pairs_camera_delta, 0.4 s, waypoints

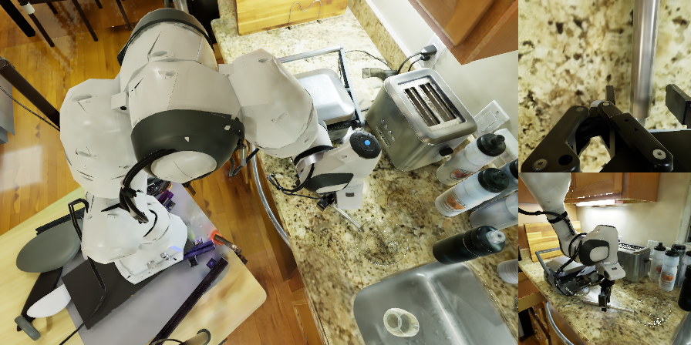R 218 89 901, -1 43 90, 69 -65 32, 50. Camera 871, 0 -43 -90

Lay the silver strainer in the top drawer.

position x=+1 y=+0 z=+2 rotation rx=+0.3 ry=+0.8 rz=+0.1 grip=+1
